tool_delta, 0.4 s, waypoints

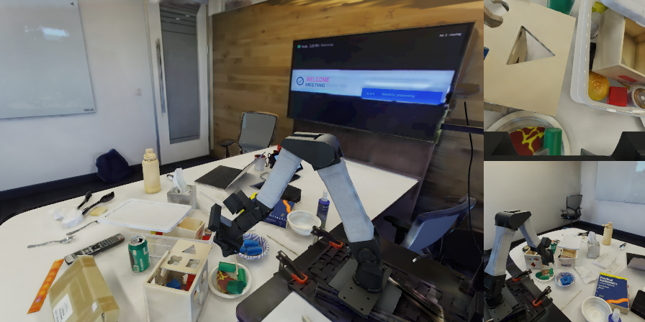R -32 582 671, -61 77 19, 0 -24 97, 38. Camera 678, 1 34 94, 100 -4 0

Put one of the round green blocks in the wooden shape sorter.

R480492523504500503499
